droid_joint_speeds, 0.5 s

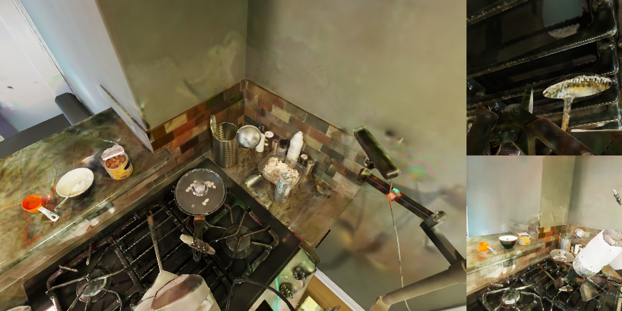R joints -42 -16 45 -161 -76 178 101, 434 53 76, 49 -19 -85, 37 93 1, 88. Camera 166 1 868, 48 -44 -76, -68 -74 -1

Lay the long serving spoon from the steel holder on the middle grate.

[1.20, -0.36, -1.01, -0.12, 1.11, -0.48, -1.10, 0.00]
